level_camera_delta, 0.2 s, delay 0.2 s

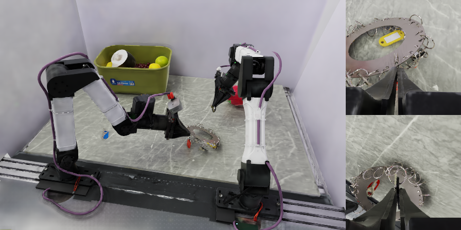R 182 605 838, -51 86 -1, 86 51 4, 4. L 54 611 661, 97 20 11, 12 -1 -99, 2. Camera 705, 0 62 78, 100 0 0

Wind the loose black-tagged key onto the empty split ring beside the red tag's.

R500514514497499494496 L500500500500500500498
